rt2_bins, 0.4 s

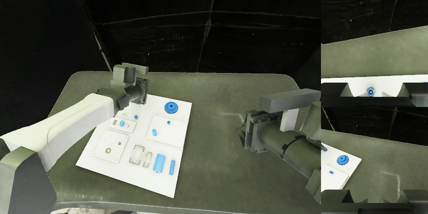R 332 -248 160, 78 12 -62, 16 -99 1, 30. L 542 84 46, 71 -23 -67, -30 -95 0, 30. Camera 189 -28 543, 51 5 -86, 1 -100 -5

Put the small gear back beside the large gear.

0 128 128 128 128 128 128 152 129 128 119 129 128 128 149
